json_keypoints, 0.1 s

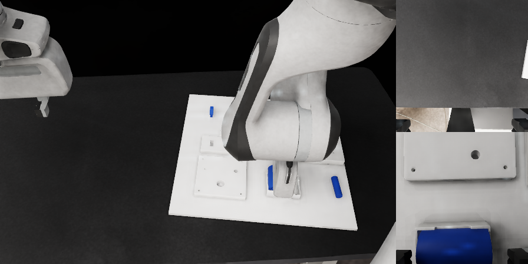R 398 -213 47, 0 1 -100, 98 -20 0, 74. L 334 244 315, 1 0 -100, -1 -100 0, 78. Camera -121 3 710, 70 -6 -71, -8 -100 0
{"right": {"points": [398.3, -213.1, 167.3, 352.6, -203.1, 47.2, 444.3, -221.9, 47.3]}, "left": {"points": [333.3, 244.5, 435.0, 334.1, 194.9, 315.2, 334.8, 292.9, 314.7]}}

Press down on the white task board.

{"right": {"points": [393.1, -211.6, 203.3, 347.5, -201.9, 83.3, 439.2, -220.1, 83.4]}, "left": {"points": [336.1, 213.3, 400.6, 329.6, 163.1, 281.3, 346.6, 259.6, 280.0]}}
